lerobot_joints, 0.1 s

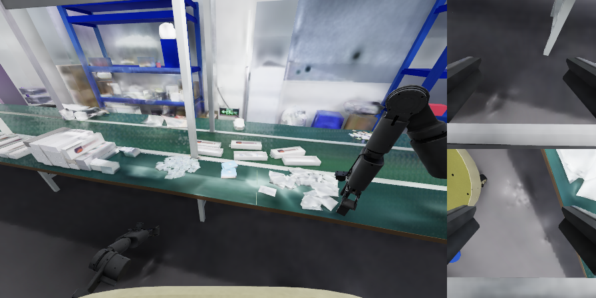R joints -14 50 54 -93 78 135 -7, 452 -401 198, 0 0 -100, 77 -64 0, 78. L joints -79 -91 105 -100 18 45 -22, 588 402 -173, 72 -1 -69, 2 -100 3, 78. Torso joints 0. Base. Head 0 32. Camera 110 -1 626, 85 0 -52, 0 -100 0
{"right_j1.pos": -13.9, "right_j2.pos": 50.4, "right_j3.pos": 54.5, "right_j4.pos": -93.1, "right_j5.pos": 77.9, "right_j6.pos": 135.0, "right_j7.pos": -7.4, "right_grip.pos": 100, "left_j1.pos": -79.1, "left_j2.pos": -91.4, "left_j3.pos": 104.6, "left_j4.pos": -100.3, "left_j5.pos": 17.9, "left_j6.pos": 45.3, "left_j7.pos": -21.8, "left_grip.pos": 100, "t1.pos": 0.1, "forward.pos": 0.0, "left.pos": 0.0, "turn_left.pos": 0.0, "pan.pos": 0.0, "tilt.pos": 31.9}

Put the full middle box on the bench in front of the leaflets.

{"right_j1.pos": -13.9, "right_j2.pos": 50.4, "right_j3.pos": 54.5, "right_j4.pos": -93.1, "right_j5.pos": 77.8, "right_j6.pos": 135.0, "right_j7.pos": -7.4, "right_grip.pos": 100, "left_j1.pos": -79.1, "left_j2.pos": -91.4, "left_j3.pos": 104.6, "left_j4.pos": -100.3, "left_j5.pos": 17.9, "left_j6.pos": 45.3, "left_j7.pos": -21.8, "left_grip.pos": 100, "t1.pos": 0.1, "forward.pos": 8.7, "left.pos": -4.1, "turn_left.pos": 0.7, "pan.pos": 0.0, "tilt.pos": 31.9}
